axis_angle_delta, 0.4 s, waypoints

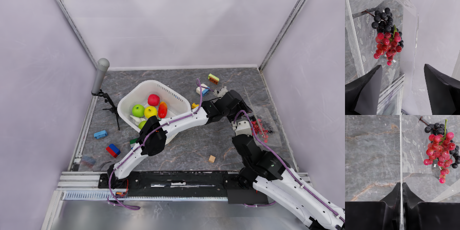R 172 -291 122, 82 -15 -55, 9 -92 38, 2. L 288 -306 167, 44 -73 -53, 9 -55 83, 58. Camera -112 15 853, 50 3 -87, 1 -100 -3

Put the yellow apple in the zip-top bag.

right position: 0.0 0.0 0.0; gripper: 0.0
left position: -0.7 4.9 2.7; rotation: 0.95 0.32 -0.01 1.7; gripper: 5.8
